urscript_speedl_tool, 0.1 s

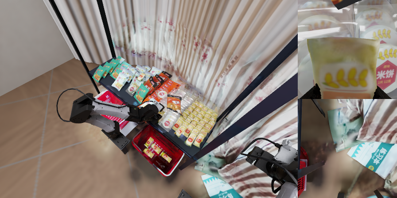R 451 561 89, 29 89 35, 75 1 -66, 94. L 67 765 416, 60 68 42, 64 -9 -77, 38. Camera 867, 0 81 59, 100 0 0

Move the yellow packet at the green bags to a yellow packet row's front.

speedl(in_tool([0.000, 0.000, 0.000, 0.00, 0.00, 0.00]), a=5) # right
rq_move(0) # right
speedl(in_tool([-0.060, 0.274, 0.042, -0.21, 0.00, 0.06]), a=5) # left
rq_move(158) # left
